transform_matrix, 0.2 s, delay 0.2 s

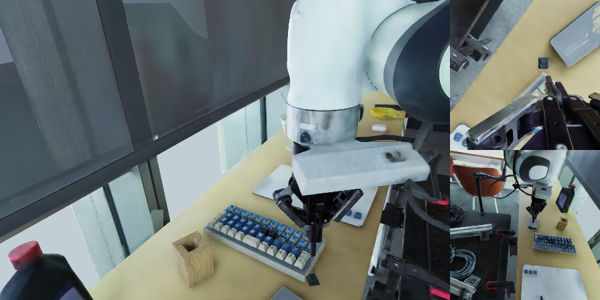R 455 211 138, 1 -1 -100, 76 65 0, 8. Camera 352 557 450, 56 -72 -41, -81 -57 -9
matrix: -0.653 0.757 0.007 0.455 0.757 0.654 -0.006 0.211 -0.009 0.002 -1.000 0.138; gripper: 0.008

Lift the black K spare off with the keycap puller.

matrix: -0.677 0.736 -0.003 0.456 0.736 0.677 0.002 0.212 0.003 -0.001 -1.000 0.115; gripper: 0.000
